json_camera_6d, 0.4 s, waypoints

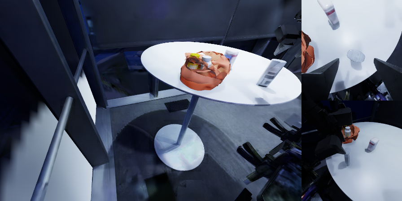R 518 -177 454, 4 40 91, 98 14 -10, 71. Camera 279, 4 -77 -63
{"arm": {"position": [0.518, -0.177, 0.454], "rotation": [0.174, -0.904, 0.390, 0.984, 0.144, -0.105], "gripper": 0.071}}

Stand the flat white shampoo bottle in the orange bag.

{"arm": {"position": [0.518, -0.152, 0.495], "rotation": [0.175, -0.904, 0.391, 0.984, 0.144, -0.106], "gripper": 0.072}}
